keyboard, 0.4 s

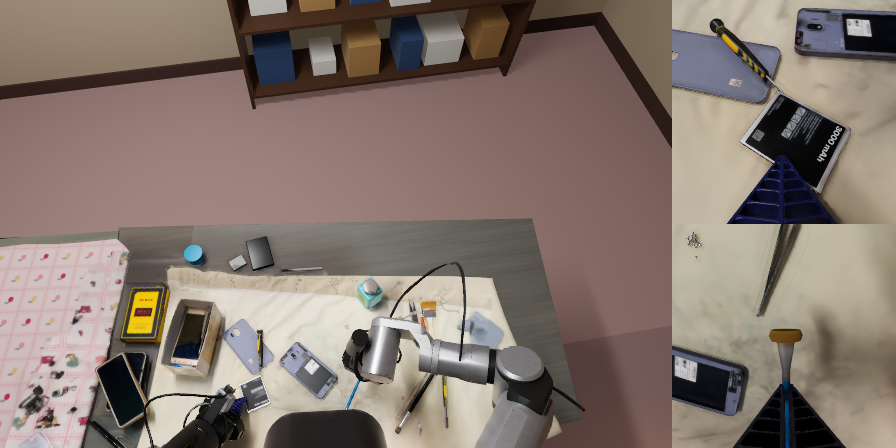R 50 1253 253, -10 99 8, 90 12 -41, 5. L -256 1305 201, 43 64 64, 83 0 -56, 0. Camera 1320, -1 88 48, 100 1 0

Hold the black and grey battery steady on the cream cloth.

R> d51 f14 s19 k4 e2 l1 x5
